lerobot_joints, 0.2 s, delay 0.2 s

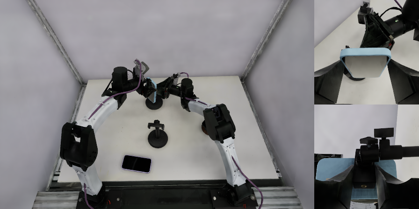R joints 20 145 104 42 -46 96, 533 50 175, 39 92 2, -7 5 -100, 35. L joints -17 108 87 3 34 10, 503 68 245, 60 -75 -29, -78 -63 0, 76. Camera -81 20 904, 57 2 -82, -1 -100 -2
{"right_j1.pos": 19.7, "right_j2.pos": 144.8, "right_j3.pos": 103.7, "right_j4.pos": 41.9, "right_j5.pos": -46.3, "right_j6.pos": 96.1, "right_grip.pos": 38, "left_j1.pos": -17.2, "left_j2.pos": 108.2, "left_j3.pos": 87.3, "left_j4.pos": 3.0, "left_j5.pos": 33.7, "left_j6.pos": 9.5, "left_grip.pos": 83}

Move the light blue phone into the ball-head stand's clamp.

{"right_j1.pos": 19.2, "right_j2.pos": 141.8, "right_j3.pos": 98.0, "right_j4.pos": 44.5, "right_j5.pos": -48.2, "right_j6.pos": 96.6, "right_grip.pos": 0, "left_j1.pos": -16.0, "left_j2.pos": 108.7, "left_j3.pos": 86.6, "left_j4.pos": 4.0, "left_j5.pos": 28.2, "left_j6.pos": 11.2, "left_grip.pos": 39}
